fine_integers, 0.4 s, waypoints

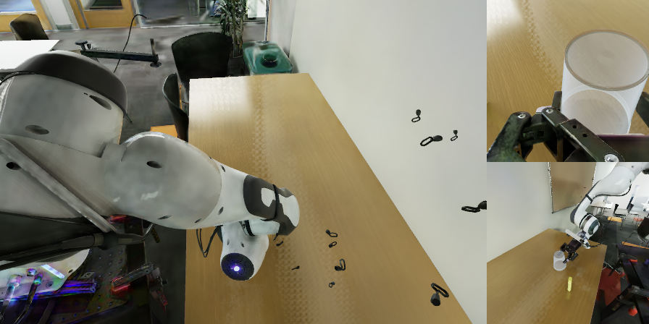R 577 -20 75, 52 64 -56, 76 -65 -4, 77. Camera 324 -467 798, 25 67 -70, 94 -35 1
57704,-2025,7526,-22397,-9981,-11655,7653

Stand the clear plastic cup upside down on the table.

56886,-1262,5823,-22219,-9898,-11650,7620
